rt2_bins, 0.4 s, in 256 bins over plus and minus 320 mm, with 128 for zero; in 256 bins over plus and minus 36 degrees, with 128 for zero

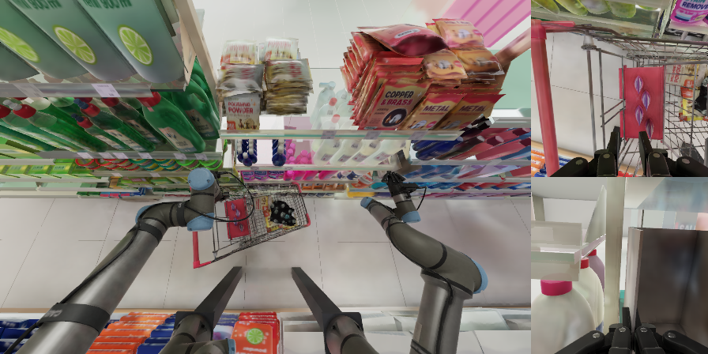R 769 -765 141, 99 -1 -13, 0 -100 6, 3. L 547 255 260, -2 11 -99, 21 -97 -11, 24. Camera 403 9 1011, 34 1 -94, 0 -100 0

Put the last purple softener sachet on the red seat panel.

0 136 128 127 128 128 128 255 128 128 128 128 128 128 184
